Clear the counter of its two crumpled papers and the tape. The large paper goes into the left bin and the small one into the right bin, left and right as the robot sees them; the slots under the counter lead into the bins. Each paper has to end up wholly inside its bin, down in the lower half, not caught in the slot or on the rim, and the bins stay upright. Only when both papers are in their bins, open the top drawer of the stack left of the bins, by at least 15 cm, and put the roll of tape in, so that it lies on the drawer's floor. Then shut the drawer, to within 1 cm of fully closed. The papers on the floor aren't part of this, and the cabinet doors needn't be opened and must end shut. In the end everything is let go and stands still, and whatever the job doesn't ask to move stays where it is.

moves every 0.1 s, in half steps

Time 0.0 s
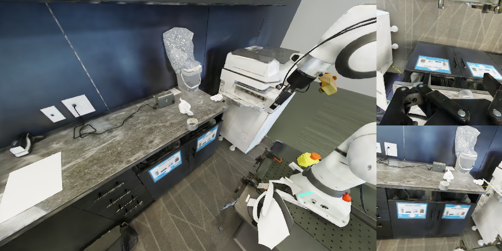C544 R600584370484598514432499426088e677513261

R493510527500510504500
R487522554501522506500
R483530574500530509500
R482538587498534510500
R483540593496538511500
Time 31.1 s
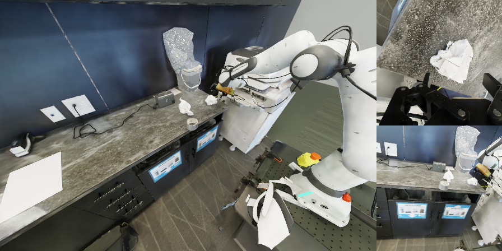C544 R557637482476591534406470513088e612530361

R502506486527378453500
R502508486525376454500
R502510484525376454500
R502514486524376452500
R501512488517414466500
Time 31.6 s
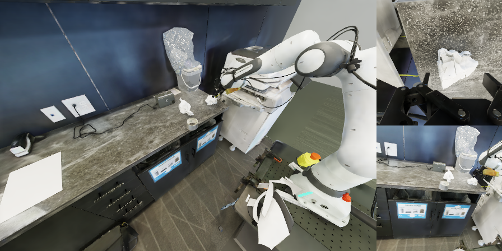C544 R558638481478592532420501440088e617530363

R498510490509448481500
R496508491502474490500
R497506493502486495500
R498504495500492496500
R498504495501494497500
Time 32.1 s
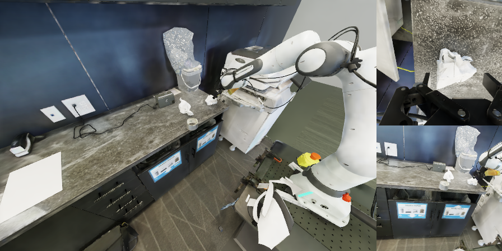C544 R558638480478592531430508429088e618530364

R498504495
R498502495
hold
hold
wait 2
R497530503
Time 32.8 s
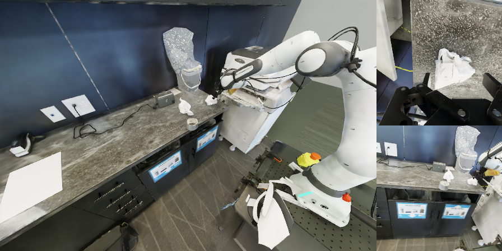C544 R558639480478593531431508428088e618531364

R491556509
R491554509
R484558518
R479552527
R479538527
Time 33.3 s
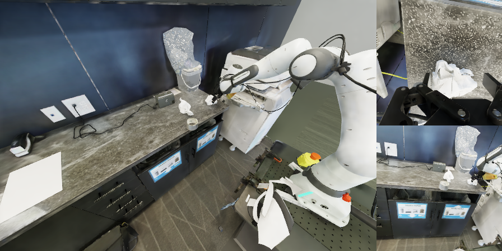C544 R558649479479593529431507428088e617536367

R480534529
R479530527
R479526527
R482518523
R482516523
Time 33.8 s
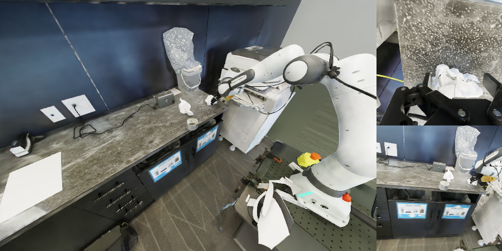C544 R556655481479593529431507428088e615541370

R483514521
R483516521
R485518520
R485518520
R486514517
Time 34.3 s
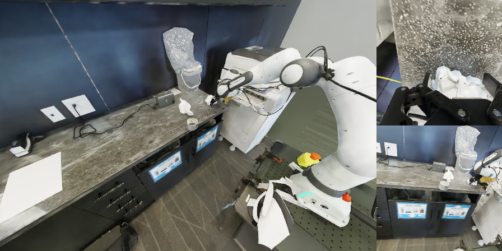C544 R556658483478593529431506428088e615544371

R486508517
R487502515
R489500514
R490500511
R490500511
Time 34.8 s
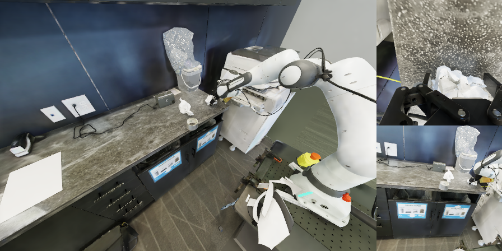C544 R555658484478593529431507428088e614546371

R493500510
R497502508
R500500504
hold
hold
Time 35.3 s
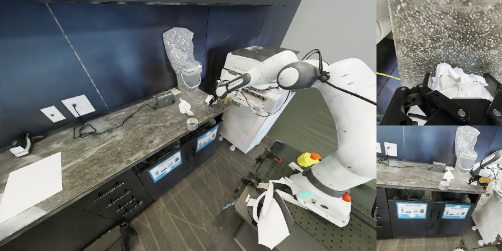C544 R554658485478593531432509427088e613547371

hold
hold
hold
hold
R499498498498500501460
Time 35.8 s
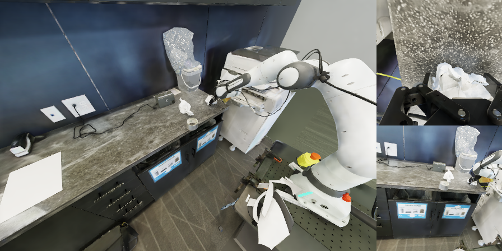C544 R554658485478592531431508428087e613547371

R501496497498500501460
R501496497498500501460
R501496497498500501460
R502500495497500499466
R502502495497500499476
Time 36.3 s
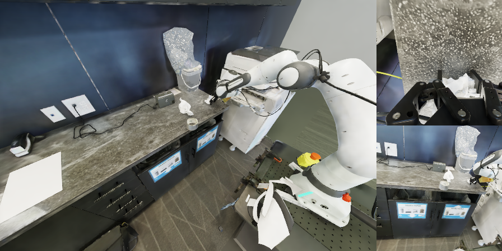C544 R554658485478592532431509428051e613547371

R502502495497500499481
R502502495497500499481
R502502495497500499481
R502502495
R502502495
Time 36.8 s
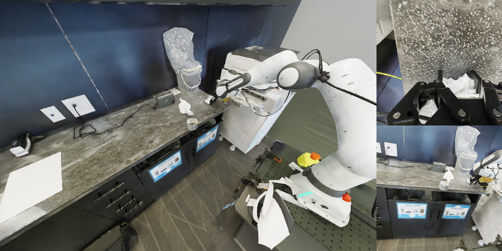C544 R554658485478592531431508428050e613547371

R502502495
R502502495
R502502495
R501502497
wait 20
R500492496
R502484495
R501474493
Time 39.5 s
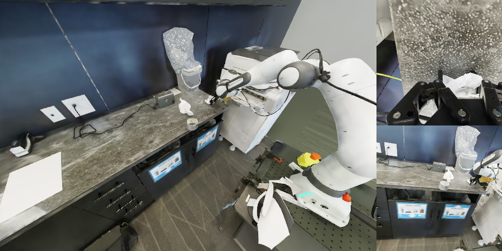C544 R554658484479593530431508428050e613546371

R500466491
R499454487
R498442486
R496434482
R496428477
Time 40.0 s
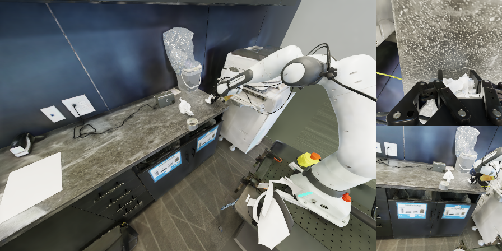C544 R554653482479593529431508428050e614541369

R496442482
R497456488
R497470497
R496478502
R494480505
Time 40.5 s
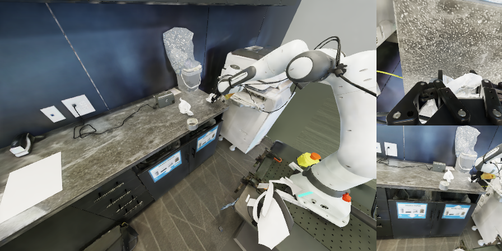C544 R555649479480594529431507428050e615537367

R494480507
R494484507
R496490506
R497498503
R499502503
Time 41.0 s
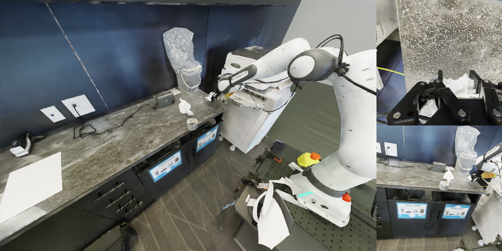C544 R554646479479593530431508428050e615535366

R499504503
hold
hold
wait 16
R504494474502502504490
R508488444503504507490
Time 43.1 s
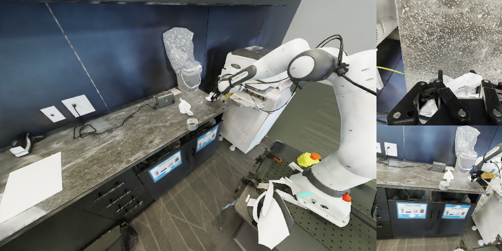C544 R554647480478592532431508429049e615535366

R513486413503508507490
R516482409501506506490
R520474394501506506490
R523468386501508506490
R527468374501508508490
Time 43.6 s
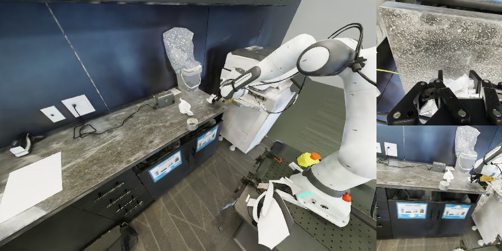C544 R555646469475590537427507432049e616527361

R524472388501506506490
R525472386501506506490
R526470383501506506490
R525470375501508508490
R521472392501506506490
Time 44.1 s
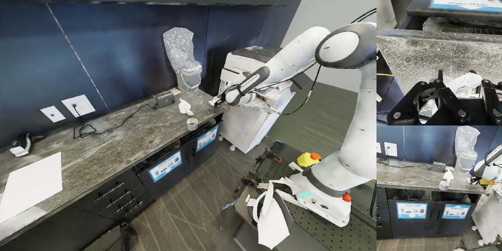C544 R557643454472587540423505436049e618518353

R522474389501506506490
R523474386503506507490
R525476379503506507490
R521478396502504505490
R521492396502506505490
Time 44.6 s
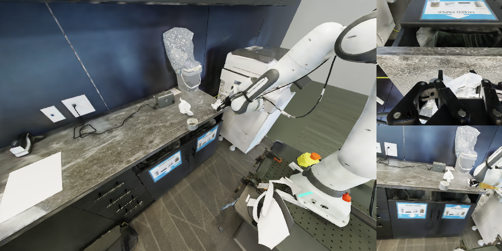C544 R559641439470584544420503440049e619512347

R521506396503506507490
R520518388504506509490
R515516408503504507490
R512534424502502505490
R508552439505502506490
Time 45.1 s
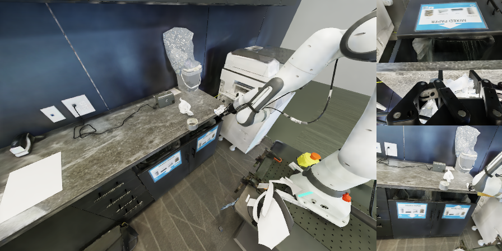C544 R562645425468581549418501443049e619512346

R504572446505502506490
R499566454502500505490
R494574463502498505490
R489578476502498505490
R485586481505496506490
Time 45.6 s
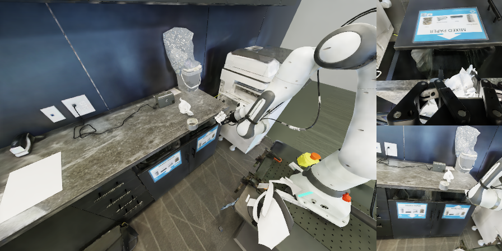C544 R564659419467579552417501445044e614521355

R481572487504496505485
R478578490504494505492
R480582494504494505500
R480590496507492506500
R480574496505492506500
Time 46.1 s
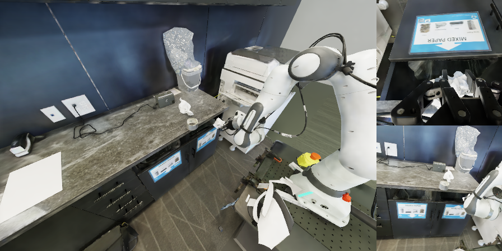C544 R563673417466577554416501445035e609536364

R474578505508492507490
R465578514510492508490
R459584521511492510490
R463566515510492508490
R451550533511494510490
